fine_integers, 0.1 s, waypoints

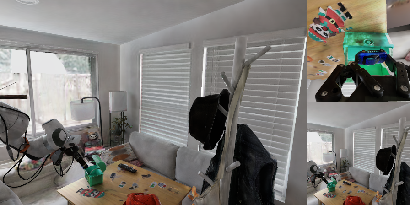R 409 282 113, 51 -8 -85, 15 99 0, 63. Camera -58 -730 650, 72 68 -14, 69 -72 3
40889,28218,11252,1967,25878,-533,6260

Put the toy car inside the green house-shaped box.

41651,28108,11144,2193,25805,-658,2288
